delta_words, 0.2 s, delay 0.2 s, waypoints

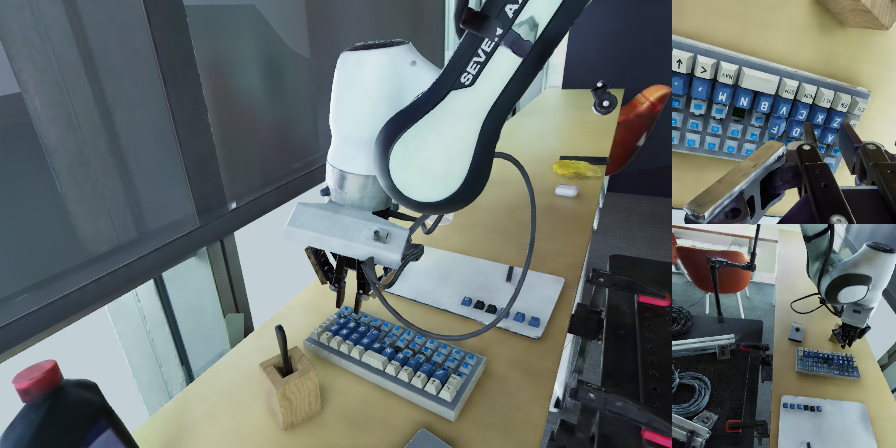R -12 345 492, -16 98 11, -93 -18 33, 24. Camera 450, -4 41 91, 100 9 0

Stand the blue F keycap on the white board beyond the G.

R right 38 down 20 away 8 tipnear 1 cw 16 tipleft 3 open 1
